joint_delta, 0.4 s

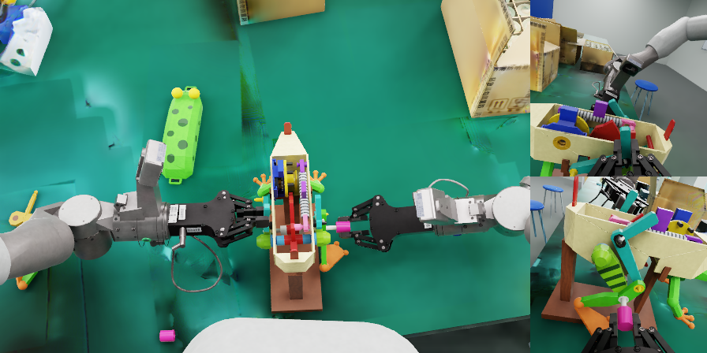R joints 65 50 -110 -69 57 -47 43, 412 -98 82, 6 97 -25, 97 0 23, 17. L joints -88 43 138 -85 -104 -36 -56, 392 32 183, -2 -100 -2, -96 1 28, 10. Camera 7 -6 1010, 48 3 -88, -4 -100 -6

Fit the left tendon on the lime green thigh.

R500500500500500500500483 L547515419531353846428490
